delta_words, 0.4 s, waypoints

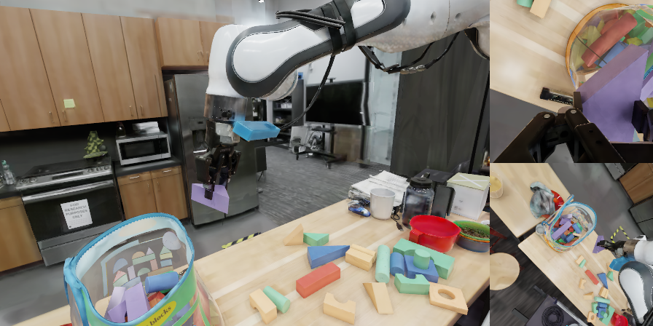R -82 214 505, -20 98 -5, -50 -14 -86, 48. Camera 585, -2 28 96, 100 7 0

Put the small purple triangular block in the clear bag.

R left 128 down 20 near 74 tipnear 1 cw 6 close 40
